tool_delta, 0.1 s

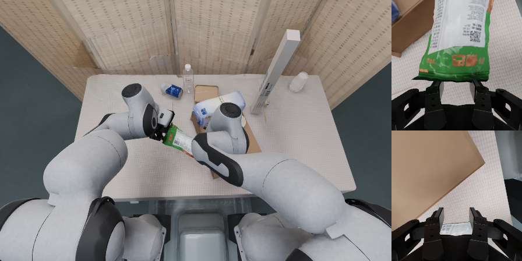R 43 883 287, -19 98 -8, -33 -14 -93, 40. L -151 879 369, 19 98 -5, -35 2 -94, 40. Camera 1062, -1 92 40, 100 1 0

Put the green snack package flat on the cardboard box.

R533485472503498492501 L568509501499502491499
